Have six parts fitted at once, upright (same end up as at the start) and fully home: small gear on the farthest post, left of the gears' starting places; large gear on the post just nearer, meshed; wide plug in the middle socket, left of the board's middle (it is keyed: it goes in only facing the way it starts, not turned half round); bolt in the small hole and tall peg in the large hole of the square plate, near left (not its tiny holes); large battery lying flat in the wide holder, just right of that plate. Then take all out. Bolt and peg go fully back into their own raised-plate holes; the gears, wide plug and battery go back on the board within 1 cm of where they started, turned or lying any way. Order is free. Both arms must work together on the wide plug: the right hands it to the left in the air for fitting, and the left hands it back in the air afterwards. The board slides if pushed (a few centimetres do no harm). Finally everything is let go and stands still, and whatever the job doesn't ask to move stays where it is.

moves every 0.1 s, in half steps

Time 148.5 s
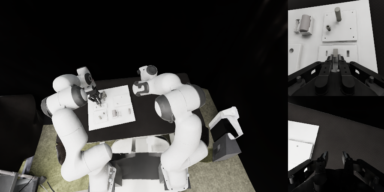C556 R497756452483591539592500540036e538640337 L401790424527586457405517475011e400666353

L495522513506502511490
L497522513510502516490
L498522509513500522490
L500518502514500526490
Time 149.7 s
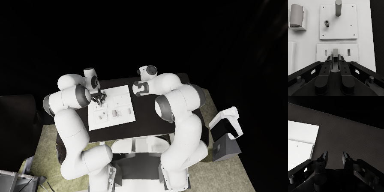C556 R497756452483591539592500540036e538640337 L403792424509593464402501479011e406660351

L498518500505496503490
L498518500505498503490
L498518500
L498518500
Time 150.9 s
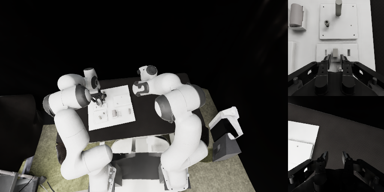C556 R496756452483591539592500540036e538640337 L403792424509593465402501478025e407660351

L500466500
L502454498
L503448516504500501500
L507448533508500500500
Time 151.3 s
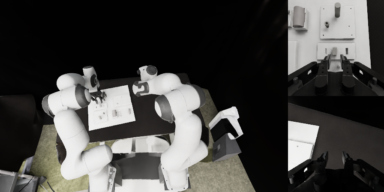C556 R497756452483591539592500540036e538640337 L402787425508594467402500478025e407658349

L513460571519498502500
L518472603528498504500
L519488631536498507513
L520498643539498508513
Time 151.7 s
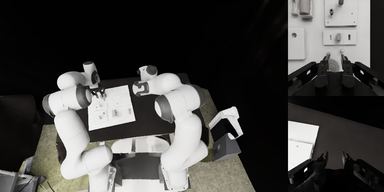C556 R497756452483591539592500540036e538640337 L403781436505597477402500479028e409656348

L516514636537498509510
L512530624532496507500
L506546595526496505500
L501556571519496502500
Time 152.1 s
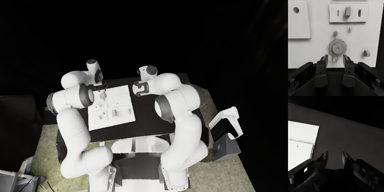C556 R497756452483591539592500540036e538640337 L406782453501600496402500479039e411660352

L498554547513496501500
L496546531506498501500
L497538525
L499532523
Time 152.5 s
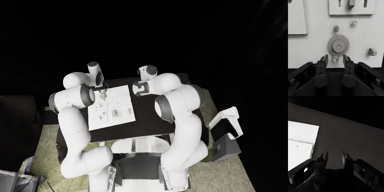C556 R497756452483591539592500540036e538640337 L405788455500600498402500479039e410663355

L499528523
L498528521
L498524521
L500518520
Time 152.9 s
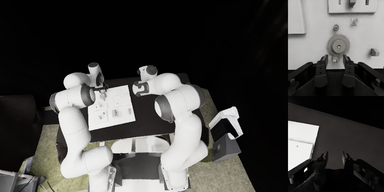C556 R497756452483591539592500540036e538641337 L405790455500600498402500479039e410665356

L500514520
L500512518
L500512518
L500512518
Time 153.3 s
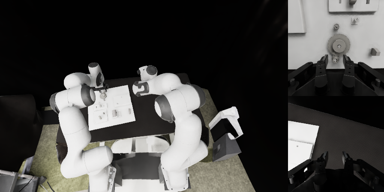C556 R497757452483591539592500540036e538641337 L405790456500600499402500479039e410665356

L499512516
L501510512
L499506506
hold
